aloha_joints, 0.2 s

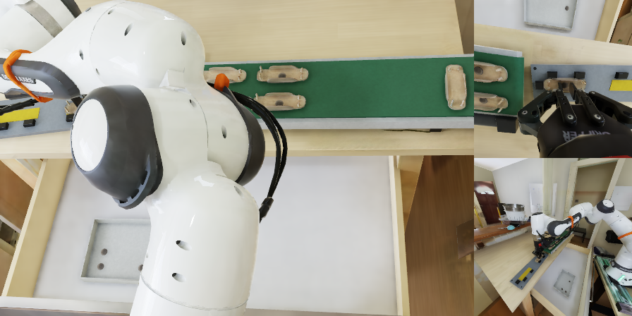R joints -35 54 65 -89 -52 109 49, 670 154 34, 0 -1 -100, 15 99 -1, 22. Camera -48 -193 848, 52 6 -85, -17 -97 -17
[-0.603, 0.948, 1.141, -1.562, -0.916, 1.910, 0.848, 0.25]

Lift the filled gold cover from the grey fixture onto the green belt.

[-0.628, 0.938, 1.185, -1.556, -0.906, 1.874, 0.791, 0.25]
